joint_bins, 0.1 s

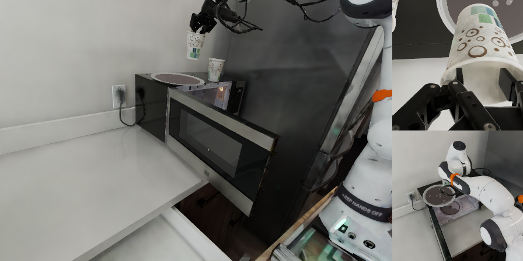R joints 0 17 7 -76 -1 128 -1, 783 71 514, 55 7 -83, -10 99 1, 46. Camera -18 664 489, 70 -58 -42, -59 -80 12

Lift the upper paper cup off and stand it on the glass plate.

131 130 130 126 127 131 129 136
